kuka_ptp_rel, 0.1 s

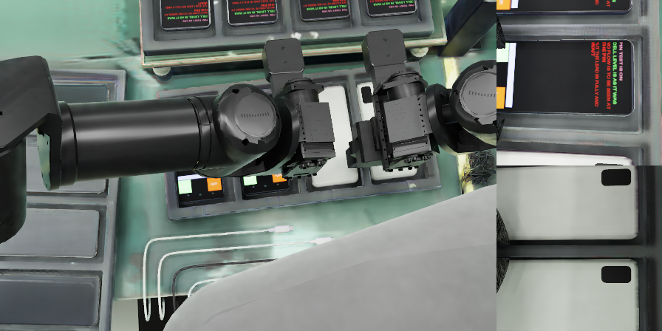R joints -63 -44 103 -101 -133 20 -58, 316 -148 29, 2 0 -100, 4 -100 0, 11. L joints -63 16 -106 -86 146 3 73, 314 0 27, 1 12 -99, 4 -99 -12, 62. Camera 150 46 929, 19 -1 -98, -8 -100 0

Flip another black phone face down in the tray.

R: GRIP(0.0)
L: PTP_REL {A1 0.08, A2 -0.05, A3 -0.07, A4 0.18, A5 -0.08, A6 0.01, A7 -0.14}
L: GRIP(61.7)
